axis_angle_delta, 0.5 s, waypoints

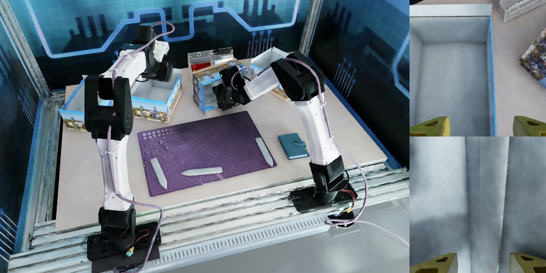R 519 -104 30, 77 19 -61, -59 -17 -79, 33. L 495 111 191, 59 -31 -75, -47 -88 0, 42. Camera -438 176 856, 67 -16 -73, -24 -97 -1

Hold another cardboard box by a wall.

right position: -7.5 -2.4 4.3; rotation: 0.68 -0.72 -0.13 0.6; gripper: 3.4
left position: 3.6 -4.0 -9.4; rotation: 0.47 0.88 0.09 4.0; gripper: 4.3
